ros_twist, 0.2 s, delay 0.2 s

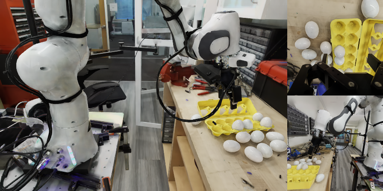R 574 130 152, 27 2 -96, -9 100 0, 88. Camera 217 -472 489, 3 89 -45, 100 -2 2

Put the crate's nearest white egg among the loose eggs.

twist: {linear: {x: 0.004, y: -0.001, z: -0.002}, angular: {x: 0.00, y: 0.00, z: 0.00}}
gripper: {position: 0.088}
